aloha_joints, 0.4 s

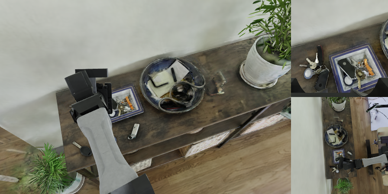R joints 9 119 103 -36 14 20, 514 51 114, 63 -15 -76, -27 -96 -3, 47. Camera 152 3 757, 47 -16 -87, -32 -95 0
[0.150, 2.070, 1.797, -0.630, 0.248, 0.354, 0.63]

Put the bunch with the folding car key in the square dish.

[0.266, 2.218, 1.963, -0.803, 0.384, 0.601, 0.63]
